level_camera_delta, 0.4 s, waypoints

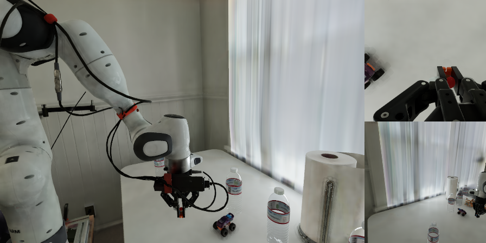R -28 429 550, 1 100 0, -99 1 10, 15. Camera 523, -1 19 98, 100 6 0

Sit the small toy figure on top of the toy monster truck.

R611484522500481501485
